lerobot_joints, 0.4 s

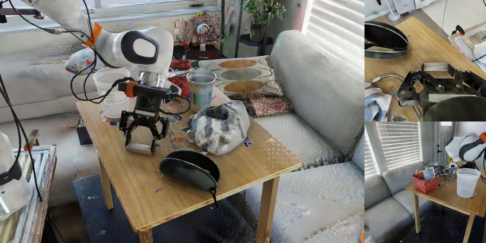R joints 8 1 2 -132 -32 106 -38, 421 -55 11, -27 -56 -78, -90 43 0, 75. Camera 417 -823 647, 13 80 -58, 99 -16 0
{"j1.pos": 8.0, "j2.pos": 1.1, "j3.pos": 1.5, "j4.pos": -131.7, "j5.pos": -32.1, "j6.pos": 106.1, "j7.pos": -38.1, "grip.pos": 85}

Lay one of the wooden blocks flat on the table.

{"j1.pos": 8.0, "j2.pos": 1.1, "j3.pos": 1.5, "j4.pos": -131.7, "j5.pos": -32.1, "j6.pos": 106.1, "j7.pos": -38.1, "grip.pos": 100}
